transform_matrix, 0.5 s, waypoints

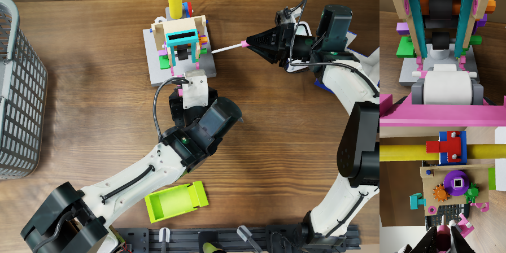R 462 -117 214, 22 97 -10, -2 -10 -100, 13. L 354 33 184, 87 10 -48, 12 -99 2, 61. Camera 44 41 903, 29 0 -96, -2 -100 0
right matrix: 0.975 -0.022 0.219 0.462 -0.220 -0.096 0.971 -0.117 0.000 -0.995 -0.098 0.214; gripper: 0.013
left matrix: 0.472 0.124 0.873 0.354 0.076 -0.992 0.101 0.033 0.878 0.018 -0.478 0.184; gripper: 0.061

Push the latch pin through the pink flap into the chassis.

right matrix: 0.976 -0.021 0.218 0.462 -0.219 -0.095 0.971 -0.117 0.000 -0.995 -0.097 0.214; gripper: 0.000
left matrix: 0.461 0.149 0.875 0.366 0.085 -0.989 0.124 0.038 0.883 0.018 -0.468 0.179; gripper: 0.051
